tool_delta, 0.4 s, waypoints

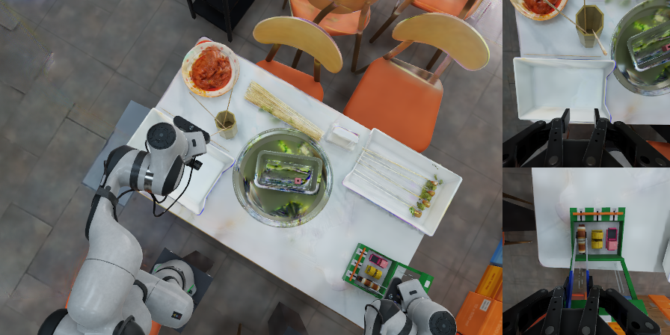R 492 1294 -271, 7 100 -2, 46 -1 89, 34. L -220 1197 191, -1 100 -1, 86 0 -52, 45. Camera 1475, 0 99 14, 100 0 0

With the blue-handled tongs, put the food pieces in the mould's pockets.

R503499506500500499497 L500500500500501500500
